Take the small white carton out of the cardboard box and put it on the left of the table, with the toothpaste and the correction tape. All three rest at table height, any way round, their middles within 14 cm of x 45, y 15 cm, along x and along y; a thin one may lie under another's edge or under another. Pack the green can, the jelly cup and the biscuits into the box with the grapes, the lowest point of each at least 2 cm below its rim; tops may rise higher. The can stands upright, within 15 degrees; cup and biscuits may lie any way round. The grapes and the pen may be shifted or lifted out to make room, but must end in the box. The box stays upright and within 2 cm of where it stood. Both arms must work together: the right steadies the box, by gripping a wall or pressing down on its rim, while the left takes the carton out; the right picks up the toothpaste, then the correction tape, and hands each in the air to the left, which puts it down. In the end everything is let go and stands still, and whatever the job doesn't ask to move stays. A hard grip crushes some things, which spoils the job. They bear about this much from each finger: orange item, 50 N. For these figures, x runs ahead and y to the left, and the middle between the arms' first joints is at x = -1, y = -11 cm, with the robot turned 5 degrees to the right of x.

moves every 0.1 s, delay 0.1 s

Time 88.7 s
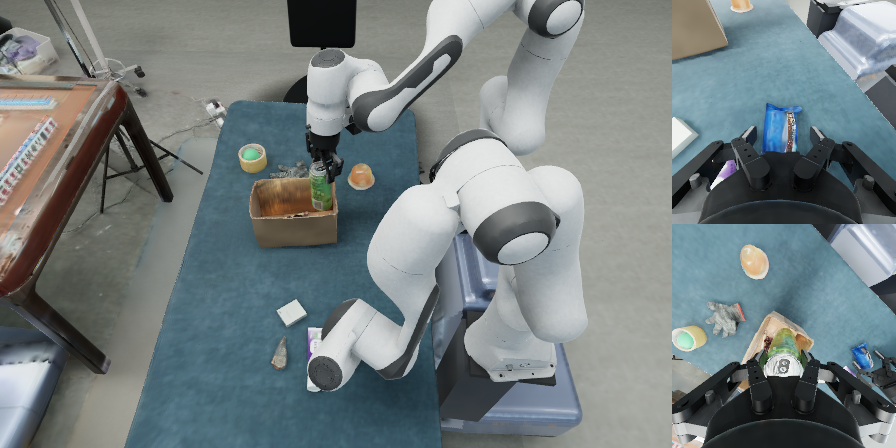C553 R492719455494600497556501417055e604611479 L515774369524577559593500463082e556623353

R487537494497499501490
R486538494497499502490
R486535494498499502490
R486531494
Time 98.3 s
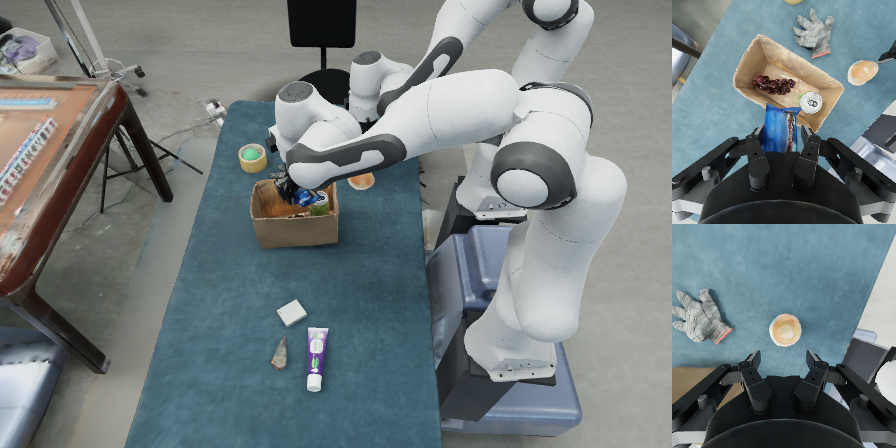C553 R522747502500600498599500515072e611610488 L479717436498600507583498556055e575615371

R504531516502491501500 L472504532496495498490
R504525513501493500500 L478504523497496498490
R502518510501495500500 L479505519497497498490
R500513508501497501500 L481504515497497499490
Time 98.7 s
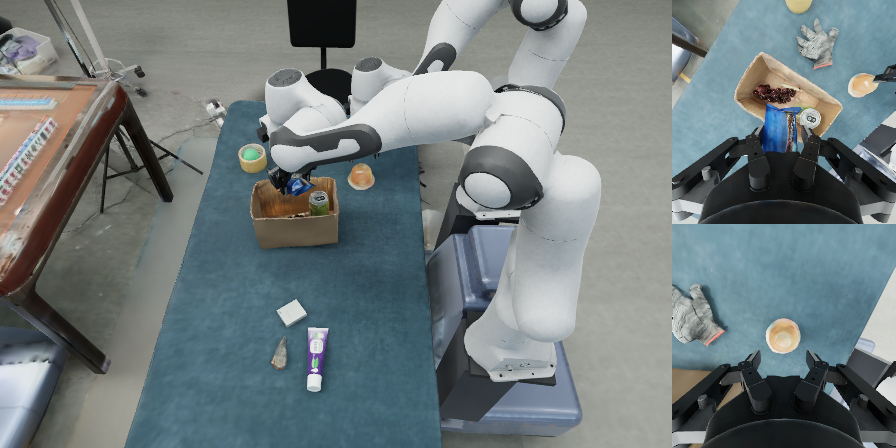C553 R524753504501600499598499522072e606611488 L474718444499600504581498559055e567618374

R499510507 L481503514497497499490
R499509507 L483503513497498500490
R500510507 L484503512497498500490
R501509506 L485504510497498500490
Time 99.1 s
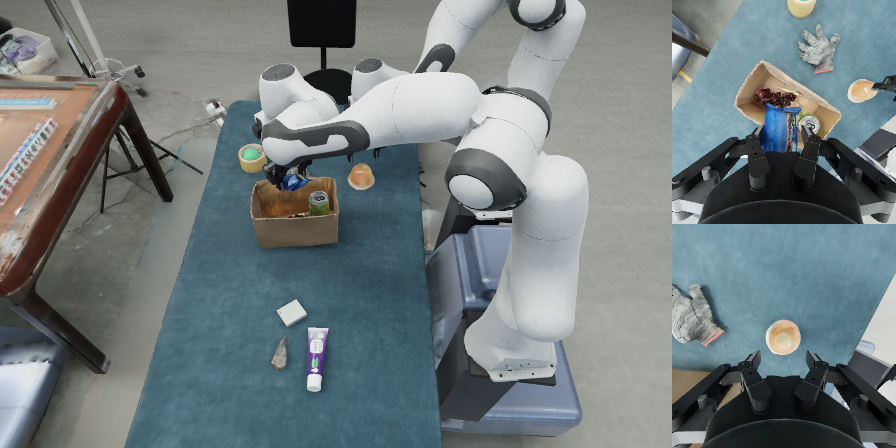C553 R523754505500600500597500523072e605611488 L471718447500600503579498561055e563621375

R501508503 L485504509497498500490
R500505501 L485504509497498500490
R499502498 L485504508497498500490
R498499498 L487503506
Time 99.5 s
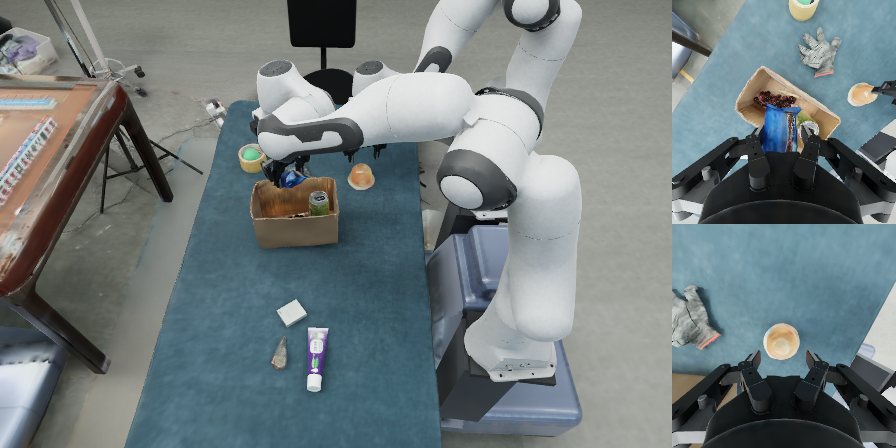C553 R524756507500600501597500524072e603611488 L470718450500600502578499562055e560622377

R498498498 L489503503
R498497499 L490503501
R499497499 L491503500
R499497499 L491503500
